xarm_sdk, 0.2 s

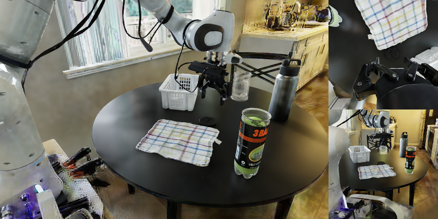R 670 -122 124, -1 3 -100, -3 100 3, 88. Camera 2 -569 490, 59 67 -45, 74 -67 -2
arm.set_servo_cartesian([670.0, -121.9, 124.2, 178.3, -0.5, -178.3])
arm.set_gripper_position(849)

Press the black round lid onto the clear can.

arm.set_servo_cartesian([681.2, -108.9, 86.8, 179.9, -0.3, -179.4])
arm.set_gripper_position(850)
